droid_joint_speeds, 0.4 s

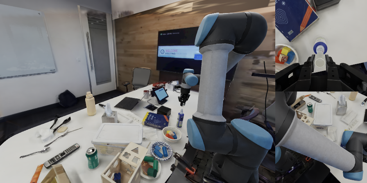R joints -242 -70 114 -134 -90 -43, 369 -399 241, 0 0 -100, -31 -95 0, 22. Camera 100 526 684, 61 -71 -36, -75 -66 1

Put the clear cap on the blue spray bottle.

[0.00, 0.01, 0.01, -0.01, 0.00, 0.00, 1.00]
